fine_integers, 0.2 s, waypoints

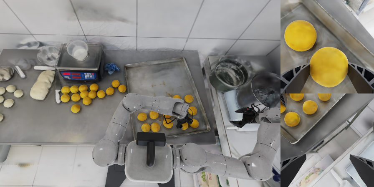R 284 -607 155, 27 34 -90, 79 -61 0, 88. L 239 -281 33, -21 -35 -91, -87 50 1, 71. Camera -14 49 1135, 41 1 -91, 5 -100 1
28401,-60725,15504,-25895,-12735,-5974,8845,23900,-28098,3258,13892,-23853,2810,7055

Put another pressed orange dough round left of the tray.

28385,-60750,15500,-25907,-12721,-5970,8968,23980,-28184,6121,13885,-23863,2863,6844
